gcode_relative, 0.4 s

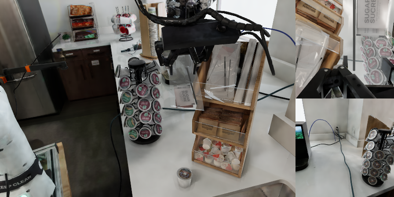R 487 -132 371, 16 32 -93, -90 43 -1, 57. Camera 200 -547 572, 34 80 -48, 89 -44 -9

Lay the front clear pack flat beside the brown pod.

G91 G1 X-30.3 Y3.4 Z-34.9 A-4.9 B2.3 C5.0 S46.7
